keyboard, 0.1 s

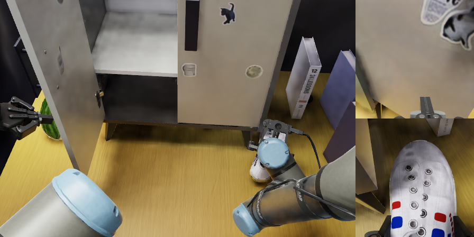R 305 979 703, 23 77 59, 93 0 -36, 72. L -328 691 593, 79 50 35, 40 0 -91, 0. Camera 1039, 0 76 65, 100 0 0

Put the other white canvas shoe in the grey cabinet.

R> d1 r4 s10 k2 x38
